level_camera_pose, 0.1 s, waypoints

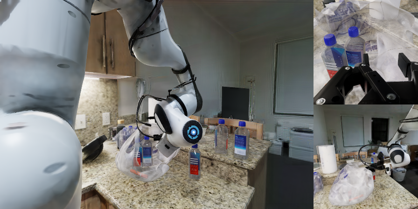R 32 223 763, -22 32 92, 97 3 23, 51. Camera 435, 0 7 100, 100 1 0
R508556441478532592597503523051

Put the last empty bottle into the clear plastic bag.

R514554435478531592597500523050
